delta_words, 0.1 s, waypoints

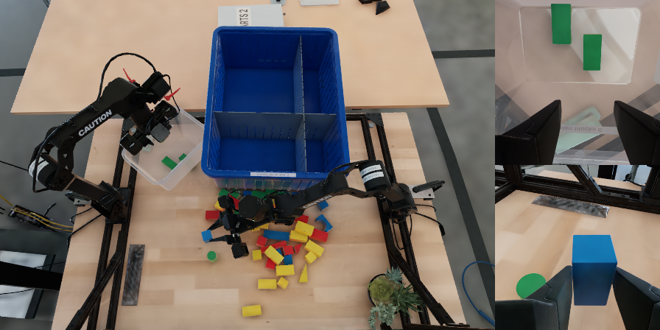R -114 944 211, -88 41 -25, -29 -5 96, 27. L -300 862 501, 3 100 4, -62 5 -78, 39. Camera 1037, -1 91 42, 100 1 0

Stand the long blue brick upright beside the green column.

R left 3 tipnear 3 cw 1 close 27 L up 1 tipaway 0 close 1
